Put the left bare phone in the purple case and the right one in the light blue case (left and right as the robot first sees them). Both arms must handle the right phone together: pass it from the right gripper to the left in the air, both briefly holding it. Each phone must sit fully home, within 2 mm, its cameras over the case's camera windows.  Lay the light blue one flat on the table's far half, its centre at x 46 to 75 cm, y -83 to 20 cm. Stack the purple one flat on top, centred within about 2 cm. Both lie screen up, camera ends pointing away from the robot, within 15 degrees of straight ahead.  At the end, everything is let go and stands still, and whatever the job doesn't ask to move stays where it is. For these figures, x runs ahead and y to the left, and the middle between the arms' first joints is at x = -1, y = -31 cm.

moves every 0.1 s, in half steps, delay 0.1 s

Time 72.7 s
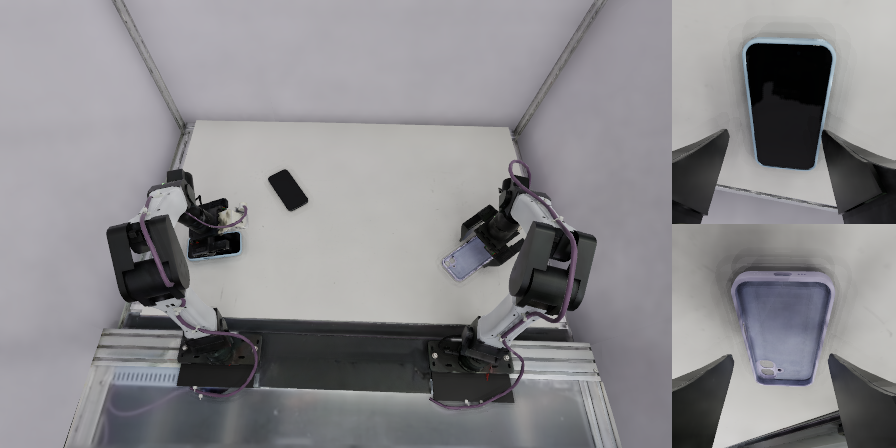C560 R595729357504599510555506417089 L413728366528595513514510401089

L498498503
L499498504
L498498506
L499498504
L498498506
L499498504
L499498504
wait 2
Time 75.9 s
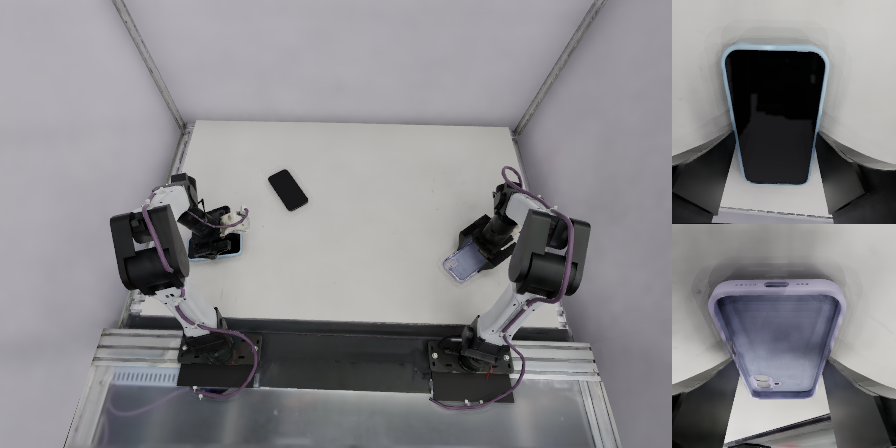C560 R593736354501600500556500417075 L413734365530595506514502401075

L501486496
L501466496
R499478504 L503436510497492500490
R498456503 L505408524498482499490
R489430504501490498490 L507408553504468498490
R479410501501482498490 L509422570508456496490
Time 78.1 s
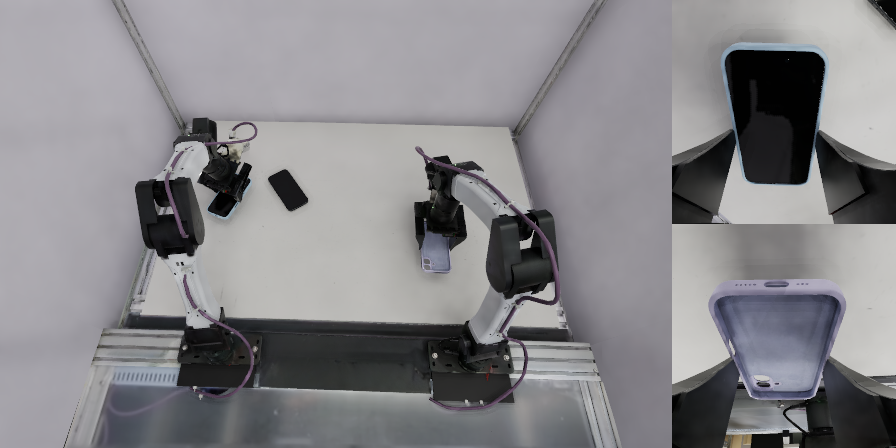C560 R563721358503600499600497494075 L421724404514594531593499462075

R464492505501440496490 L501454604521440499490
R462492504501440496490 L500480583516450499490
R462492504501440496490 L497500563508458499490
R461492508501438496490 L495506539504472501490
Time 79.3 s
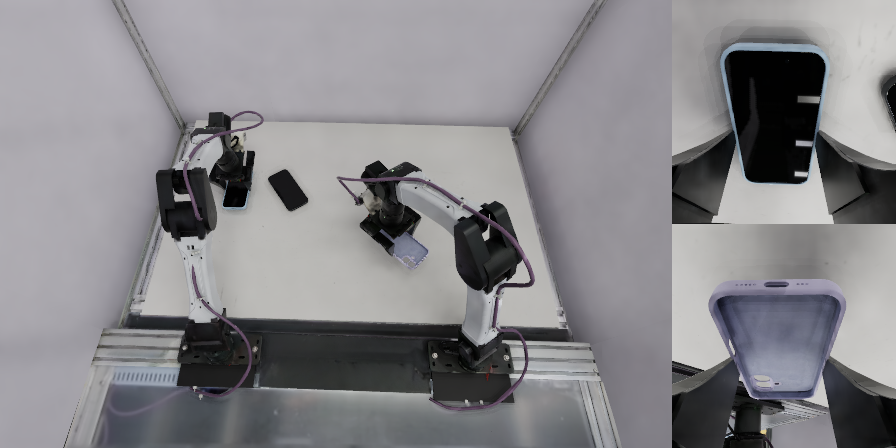C560 R539720360505600503570494571075 L422732416503595530600499495075

R462492511502438497490 L496510515502498501490
R460492510502438497490 L498524506
R460492510504438495490 L499536502494500501490
R457492513504438495490 L498532499
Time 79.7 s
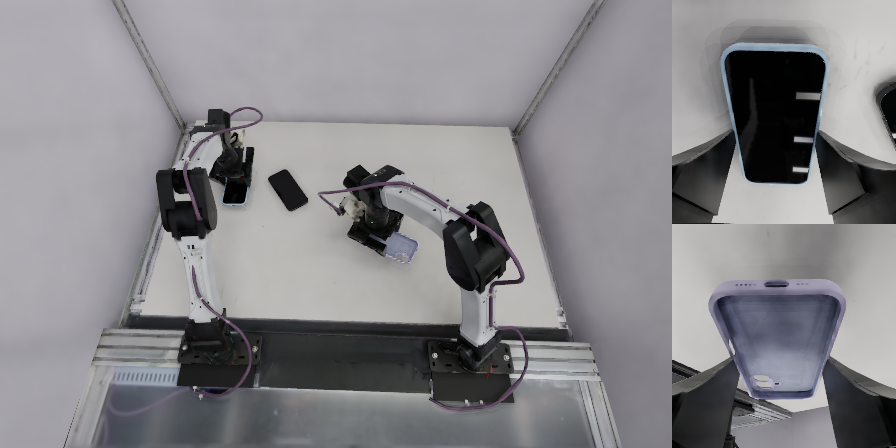C560 R531720360505600505548493587075 L422732418502595532600499496075

R456492514504438495490 L499522502
R456492514502438497490 L499514502500500500516
R456492514504436498490 L499514502500500500516
R456490512504438498490 L499514502500500500514
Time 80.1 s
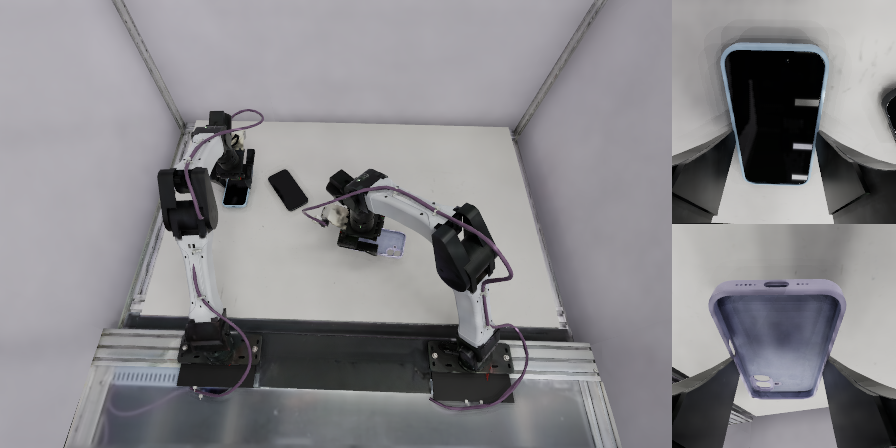C560 R523720361504600507522492597075 L422733418502595531600500496082

R459492511504442498490 L498514499
R467492513504452498490 L500516497
R476492512504460498490 L500506497
R483492512504468498490 L501500496500500500500
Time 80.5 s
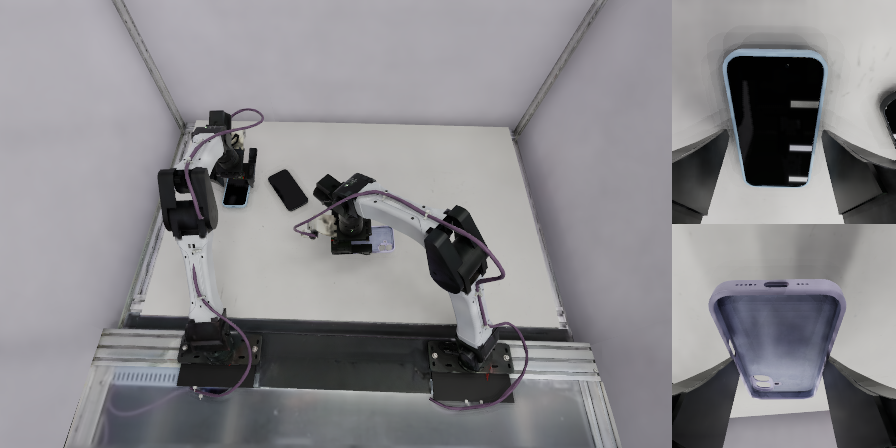C560 R517720361502600509498491600075 L422733419502595532600500496089

R485492513503472500490 L501492496
R484492511503476500490 L500484497503500500500
R486494509503476500490 L501478498
R485494506503478500490 L501472498504500501500
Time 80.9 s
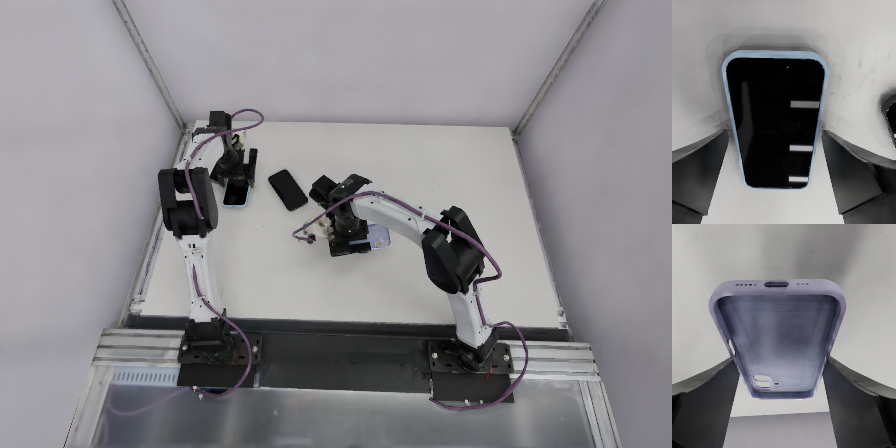C560 R514720362502600509488491599075 L422734419502595532600500496089

R487492507503478500490 L501468498
R491492508503484500490 L501470498
R496492509503488500490 L501470498
R498494509502492501490 L501470498
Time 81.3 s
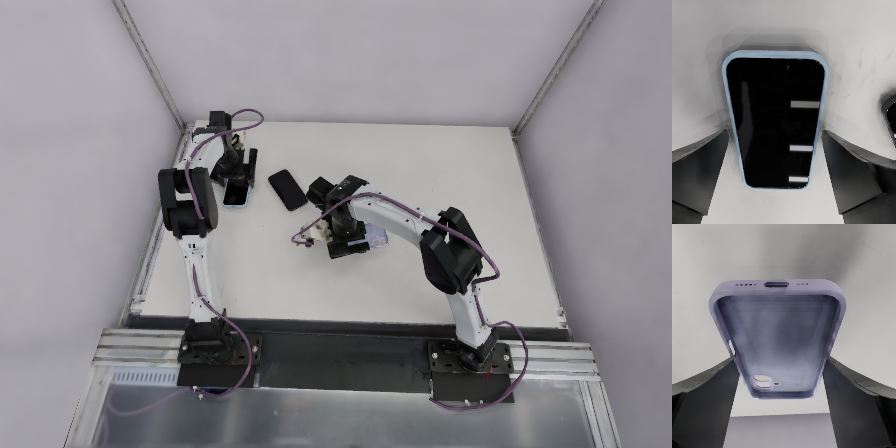C560 R512720362501600510480491598075 L422734419502595532600500496089

R500494507502494501490 L501470498
R498494506502494501490 L501470498
R498494506 L501470498
R499494504 L501472498
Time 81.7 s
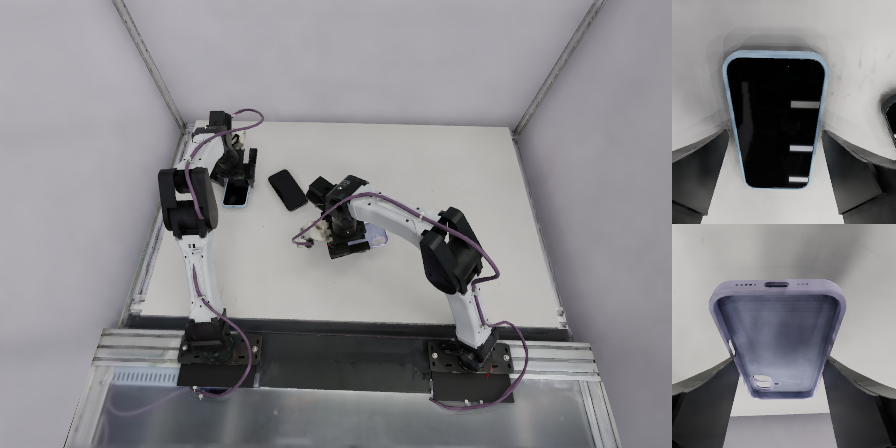C560 R512720362501600510478491597075 L422734419502595532600500496089

R500496503 L501478498
L501490498
L501502496
L501508496
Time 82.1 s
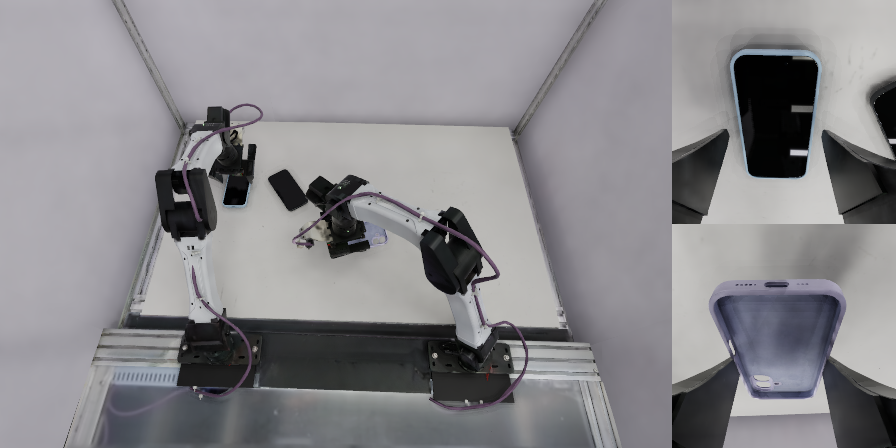C560 R512719363501599510476490597075 L422729420501594535600500496089

L500508497
L498508499
L500506500
L500506500
L500506500
L500506500
L500506500
L500506500
R486498502500486500490 L514480505507492498500
R470498503503472500490 L528452509512486497500
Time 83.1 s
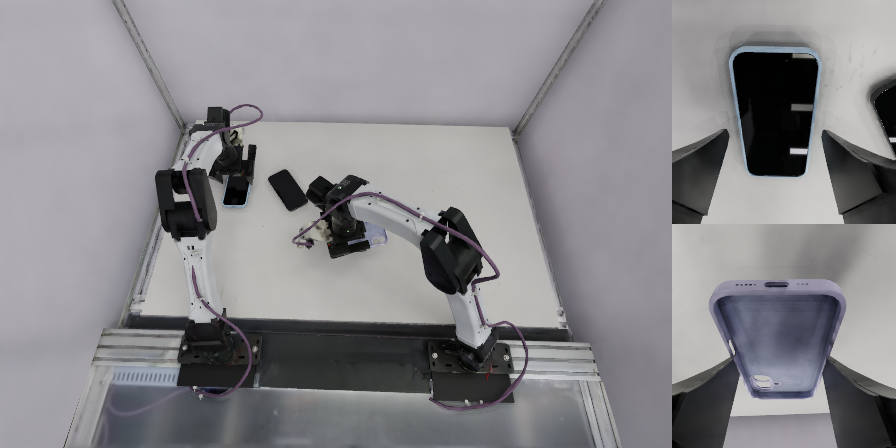C560 R512719363501599510476490597075 L422729419501594534600500496089

R468496503503470500490 L530448510512484497500
R458498503503460500490 L550442510514474495500
R453504502501456498490 L564444511514464495500
R461508505500460497490 L558454509511464496500
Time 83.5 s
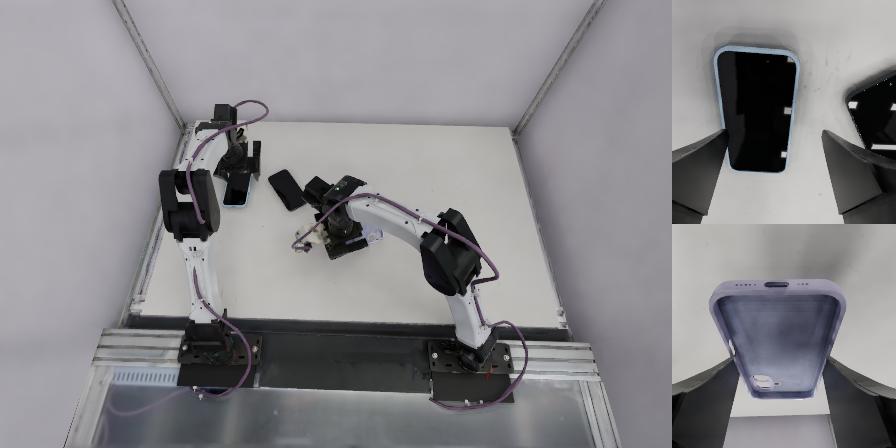C560 R508717363498599512464488593075 L428726420500593537600499504089

R456514504500456497490 L541462509508472496500
R452518504498450496490 L518464509508480496500
R443516502498444496490 L502466511510482497500
R436514501500440497490 L497470510508484499500
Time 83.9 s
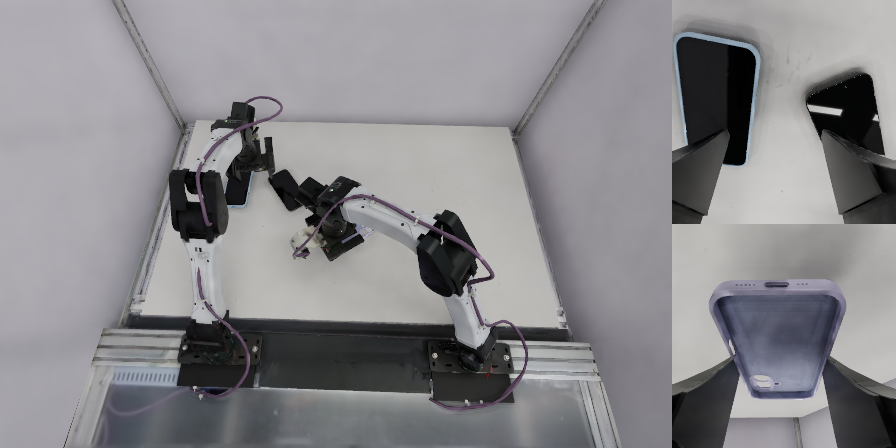C560 R503717365496599513447487583075 L437724420497593537599497514089

R437516500498438499490 L500470510508488499500
R440518497497436498490 L503470510508488499500
R437520497497436498490 L506470509507490500500
R434520497497436498490 L510470510507490500500
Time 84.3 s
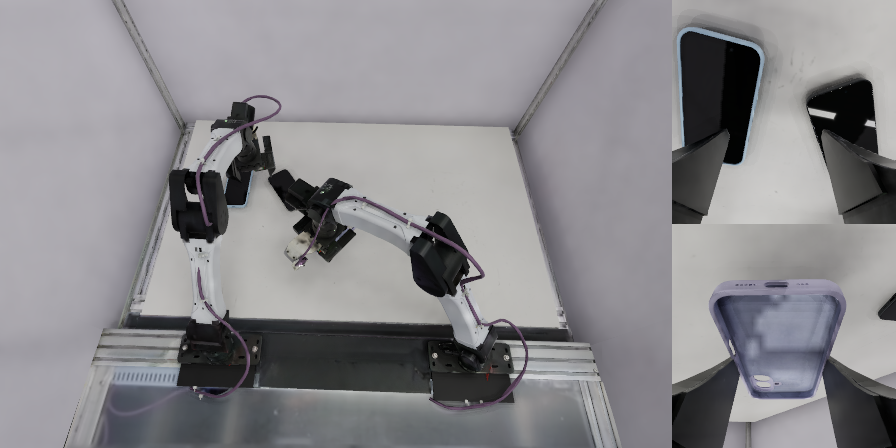C560 R495716366492599514426485566075 L437724420496593537598497520089

R439530494494438495490 L512470511507492500500
R444540490492440494490 L512472511508492499500
R460562487487450490490 L510476510506492499500
R473580482484460485490 L508478509506490499500
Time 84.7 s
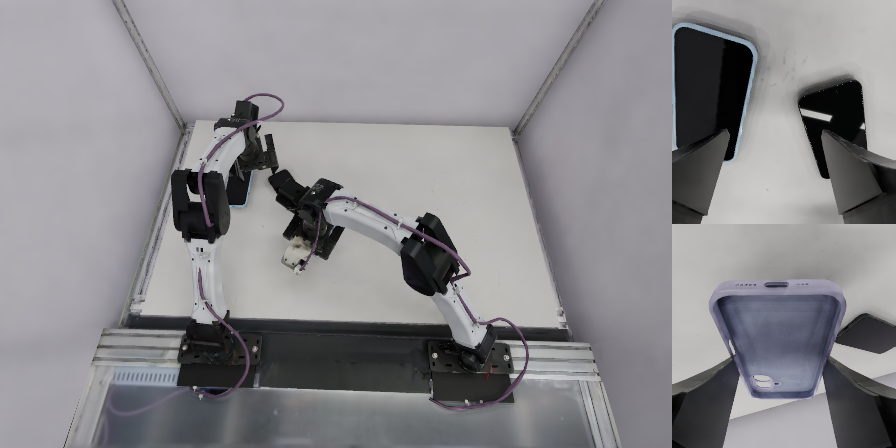C560 R486717367489599512411485544075 L439723420495593538597496523089

R485580481484472485490 L508478509506490499500
R490572480485482486490 L510482510506490499500
R495548481489488492490 L510484507506492499500
R493528482491492496490 L510484510504492501500
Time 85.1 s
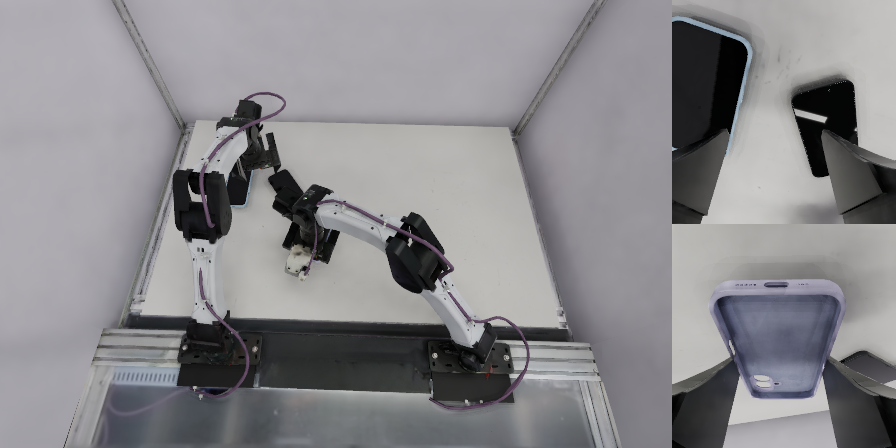C560 R485726367494600507406492534075 L441722420494592538596495527089

R495534484489494494490 L510486510504492501500
R499550482486494492490 L510486510504492501500
R500556480487494490490 L508492509503490500500
R504558478486496489490 L508496506503490500500
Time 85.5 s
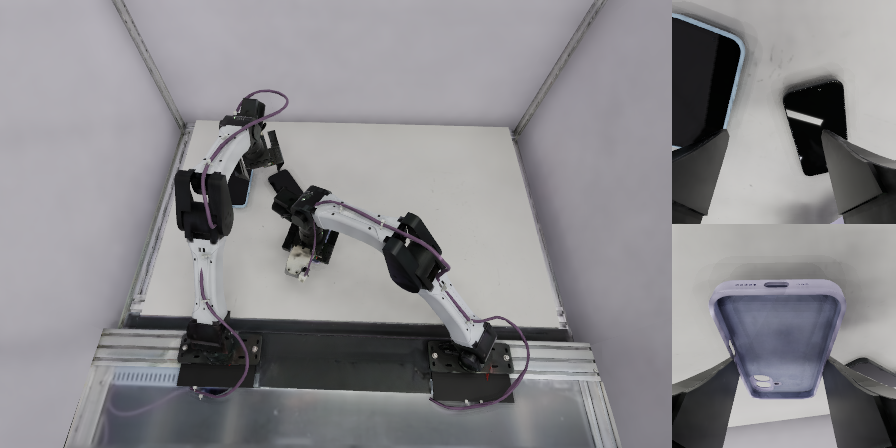C560 R484729367496600505406494532075 L443721421493592539595494530089

R503542480489496492490 L508496506503490500500
R502532481489496494490 L510498507502492501500
R501526483491496496516 L510498507502492501500
R501524483491496496516 L510498507502492501500
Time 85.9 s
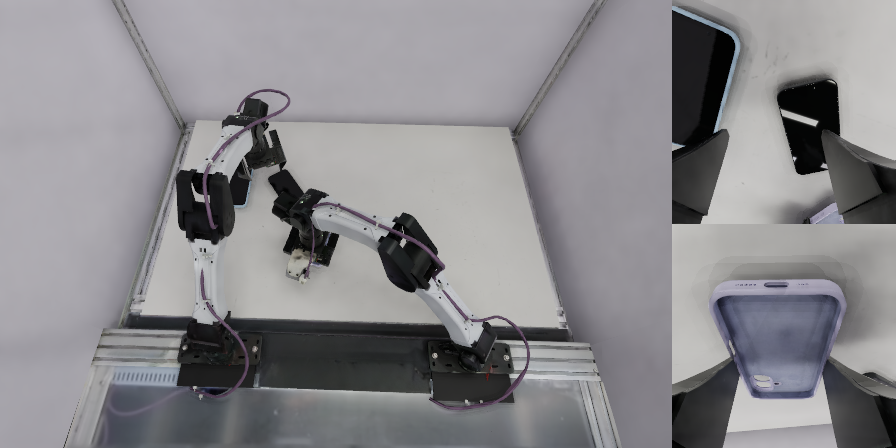C560 R485732366498600504405497532075 L445720420493592539594494533089

R501524483491496496514 L510502507500490500500
R501524483491496496500 L508506506500490500500
R498502486494498501500 L508508506499490502500
R496474492501498506500 L508512506499492502500
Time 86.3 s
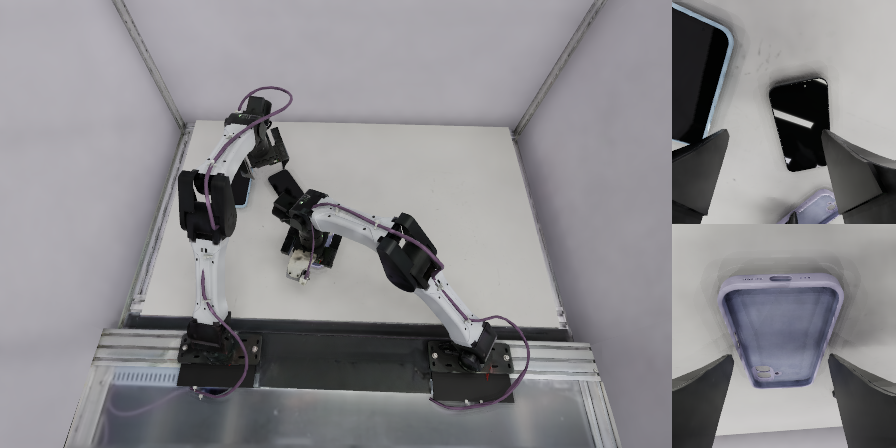C560 R485734365499600502405498532089 L447719421492592539593492536089

R502440501505504514500 L508514506499492502500
R510410510508510519500 L508514506499492502500
R513404513510510520500 L504514505499492502500
R533402520507522523500 L505514506498492503500
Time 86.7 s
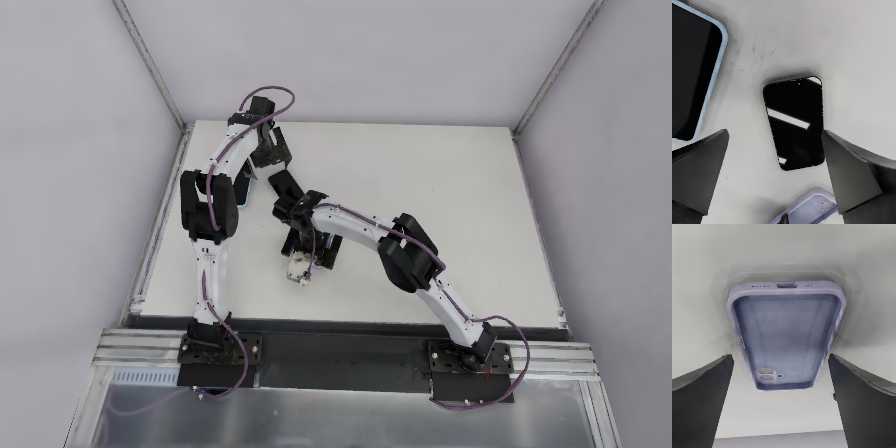C560 R485731364497600501405497531089 L449719421492592539592492539089

R559416525503532522500 L505514506498492503500
R568436527500536520500 L504514508498494503500
R575448530498542519500 L505516504496494502500
R573452526498544519500 L502518504496494502500
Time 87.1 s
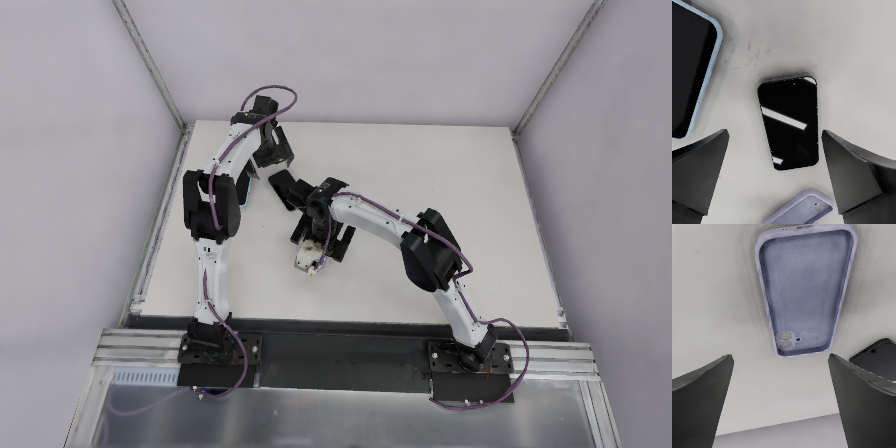C560 R493722366491600502409491541089 L451719421491592539591492541089

R564460519497540518500 L502516504499494502500
R568460519497542518500 L502518504498494503500
R574460521495544519500 L503520502498494503500
R568462517497540518500 L503522502496494502500
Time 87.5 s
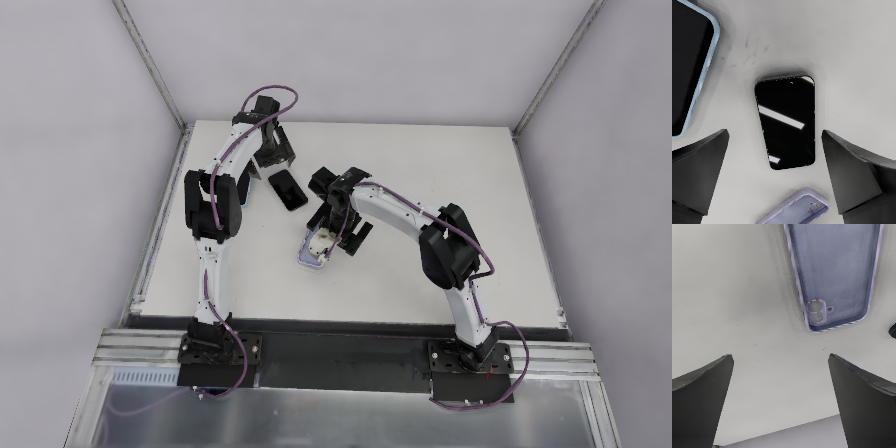C560 R505719369487599500418489557089 L452719421490592538590491543089

R573460520497542518500 L502522504496494502500
R573460520498542519500 L502524504495494504500
R565464514497538518500 L502522504498496503500
R572464517497540518500 L502520504498496503500
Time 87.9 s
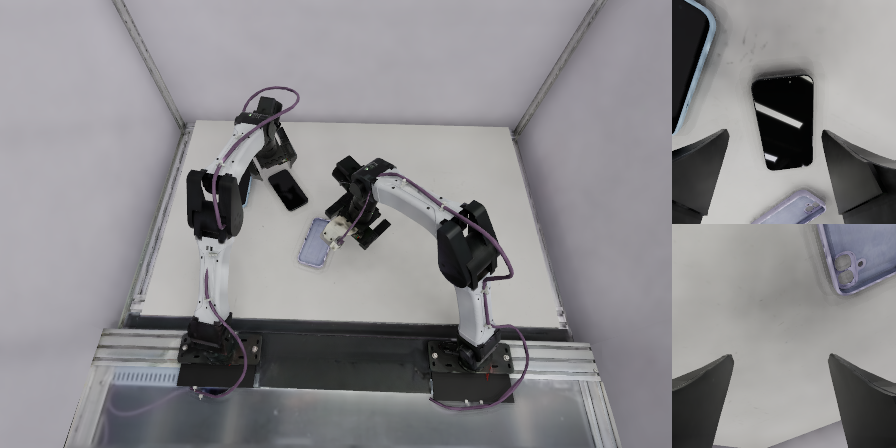C560 R517717372483599499431489571089 L453720421490592537589491545089

R574464519497542518500 L503520502498496503500
R567468511495538516500 L500522503496494505500
R573468513495542516500 L500524503495494504500
R574466511493542515500 L502526501495494504500
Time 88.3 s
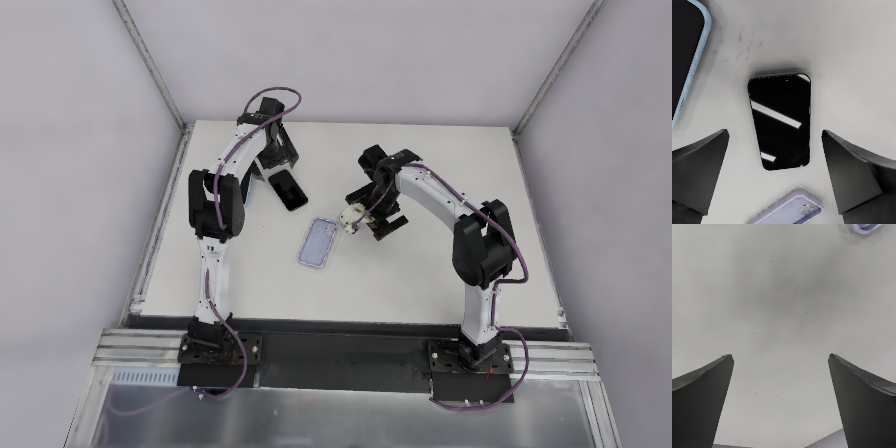C560 R528714376478598500445488583089 L454721421490592537588491546089

R566468505493538515500 L500522503495496504500
R575468504492540514500 L500522503498494503500
R578468504492542514500 L502520504498494503500
R568470499492538514500 L502522504498494503500
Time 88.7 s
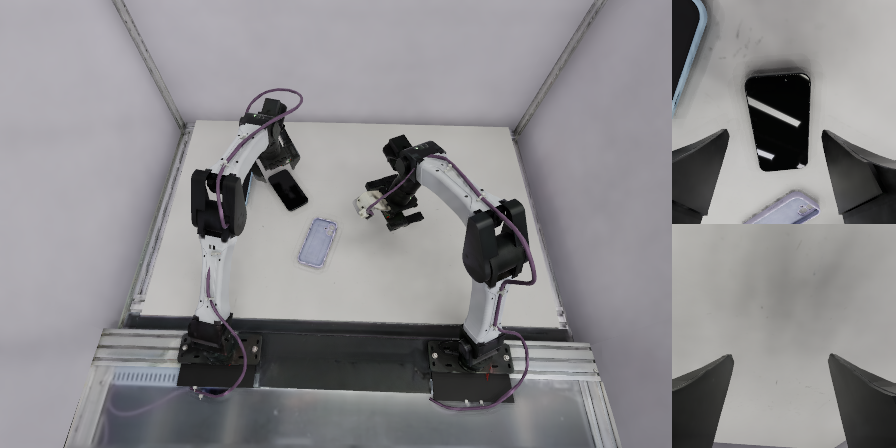C560 R539713379474596500461489591089 L455722421489593535587492548089

R576468503492540514500 L503524502496496505500
R575464504492540514500 L503524502495496504500
R565464504495536514500 L500522503496496505500
R570458511496538515500 L500520503496494505500
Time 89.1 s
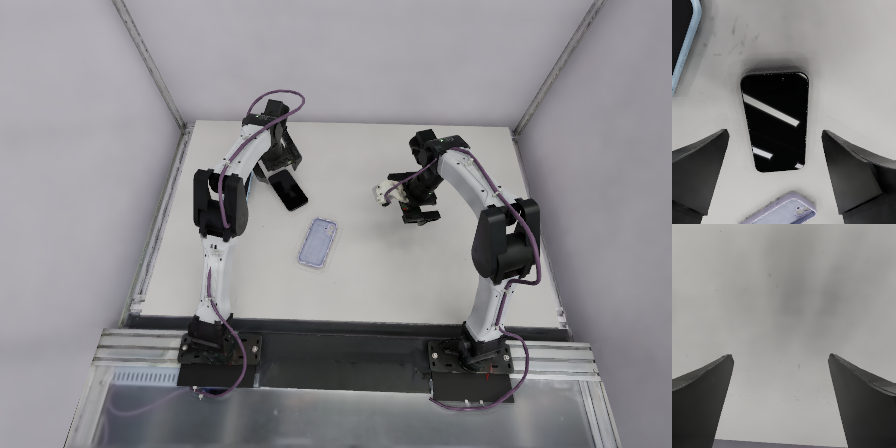C560 R552712380470595500478494597089 L456723421489593535587492549089

R564460511496538515500 L499520502496494505500
R561462509495536514500 L500522503496494505500
R541472506496528512500 L499520502498496503500
R532480501494524511500 L499520502
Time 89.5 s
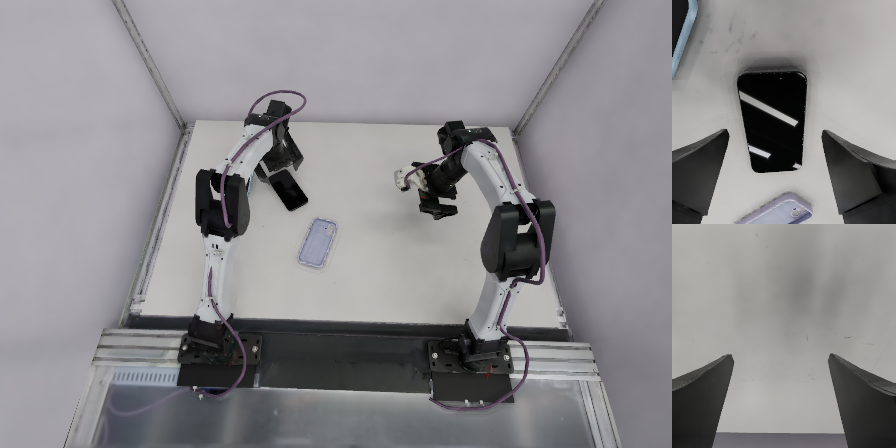C560 R563707383466594504495494600089 L457724421488593534586493551089

R526488499493522510500 L496518502
R526490502493520510500 L496520502496496505500
R528492503494520508500 L499520502496496505500
R526496502494520508500 L499520502496498505500
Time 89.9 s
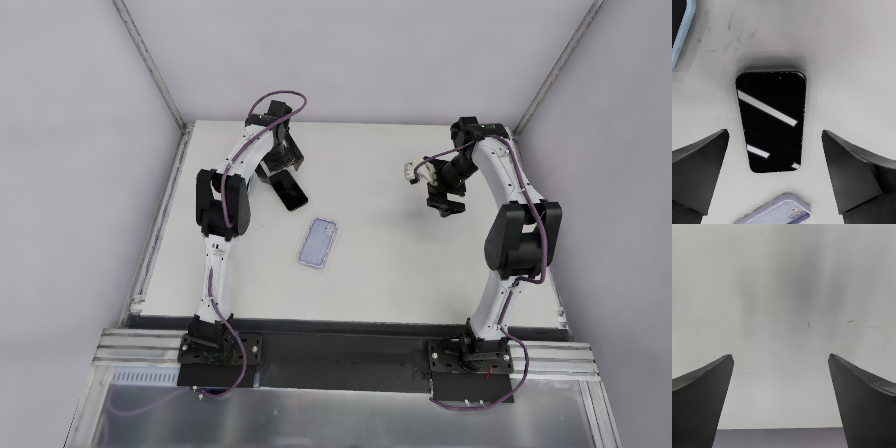C560 R567705384464593505502496600089 L457724421488593534585493552089

R519496502494518508500 L499520502
R516494502495516506500 L496518502
R516494505495516506500 L496516502498498503500
R518494503495516506500 L495518504
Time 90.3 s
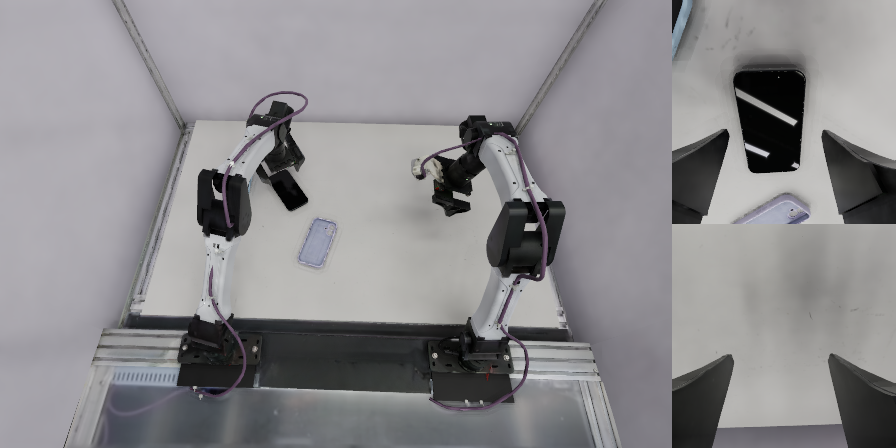C560 R571705384463593505508498600089 L457725421487593533585493552089

R513496503497514508500 L496518502
R507496500498512506500 L496516502
R501496498498508506500 L496510502
R498498499498508506500
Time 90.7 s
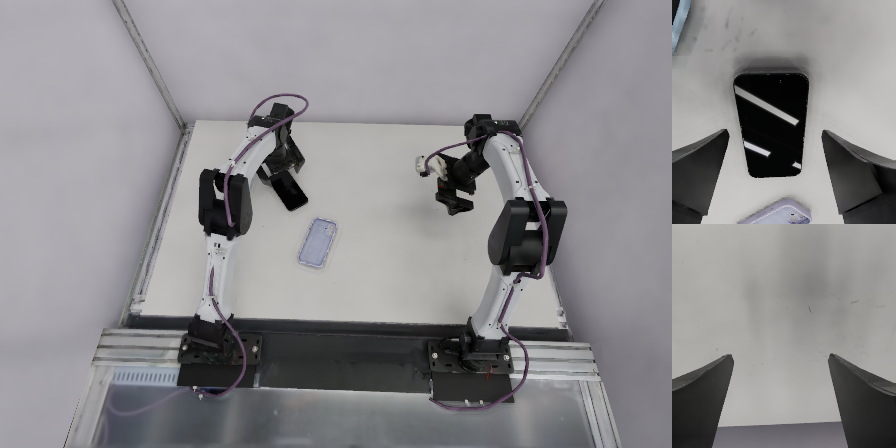C560 R573705385463593505511499599089 L457727421486594532585495553089

R498498499498508506500 L499496502
R500496500499508504500 L499496502
R500498500499506504500
hold
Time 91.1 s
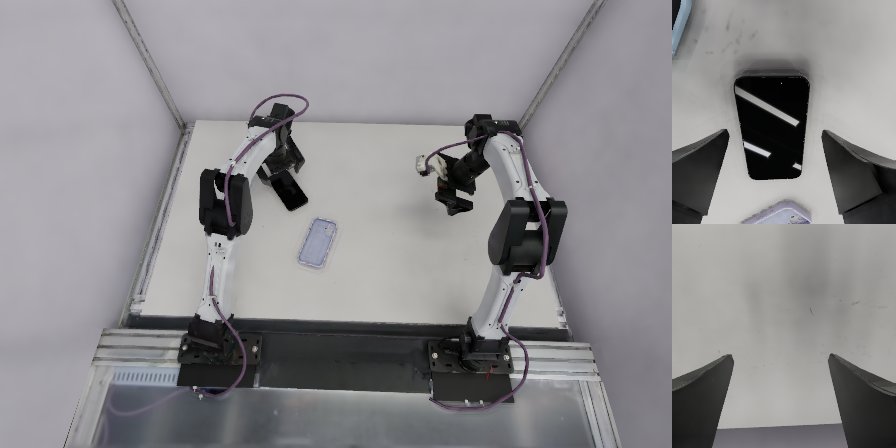C560 R572705384462592505512499599089 L457727421486594532585495553089

hold
hold
hold
hold
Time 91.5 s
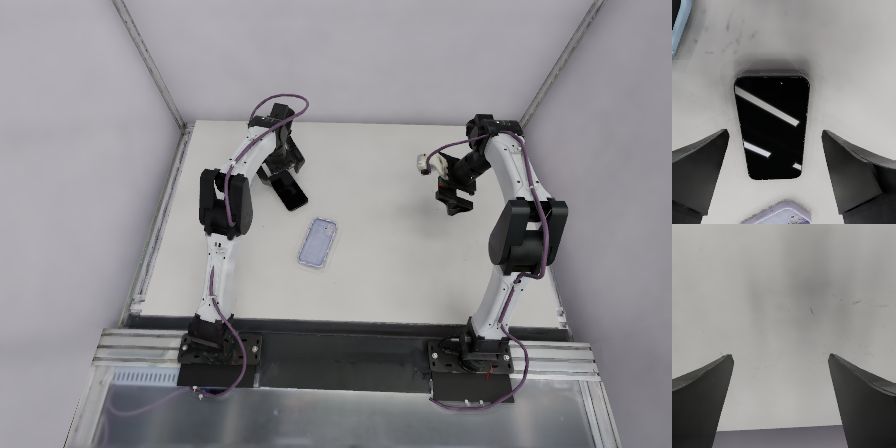C560 R572704384461592506514500599089 L457727421486594532585495553089

L500520497494498501500
L499544494490498503500
L498552493488498503500
L497556490486500505500
L497536490490500503500
L498514496
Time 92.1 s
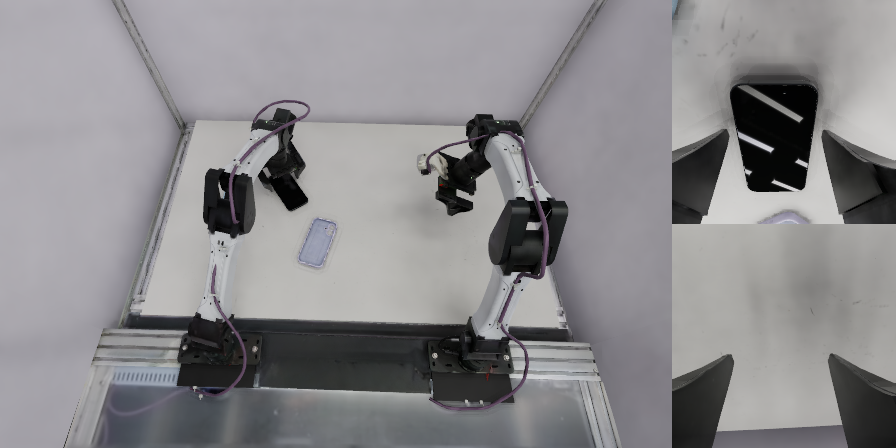C560 R572704384461592506514500599089 L457734420484595527584499554089

hold
hold
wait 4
L500502500499500502465
L500500500499500502465
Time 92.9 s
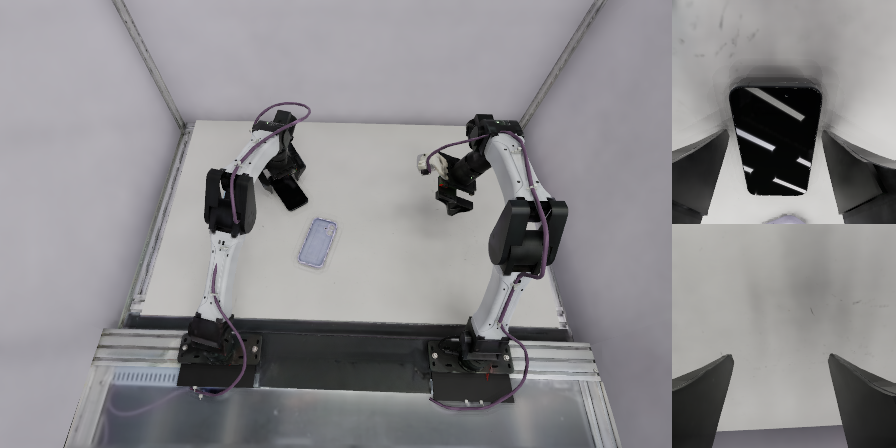C560 R572704384461592506514500599089 L457735420484595526584500554084

L500502500500500500476
L500502500500500500484
L501502498500500500484
L501502498500500500484
L499484492
L498468483
L500442464500504500490
L501418446500508500490
